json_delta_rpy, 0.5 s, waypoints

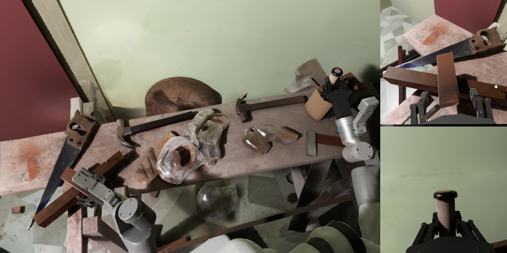R 349 -684 218, 90 -35 27, -37 -93 3, 26. L 497 170 128, 76 36 -54, 42 -91 0, 71. Camera 120 43 989, 39 -26 -88, -55 -83 0

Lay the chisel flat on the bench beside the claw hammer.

{"right": {"position": {"x": 20.9, "y": 50.1, "z": -41.7}, "rotation": {"roll": -1.0, "pitch": 8.2, "yaw": 5.1}, "grip": 0.00}, "left": {"position": {"x": 0.0, "y": -0.1, "z": 0.0}, "grip": 1.00}}
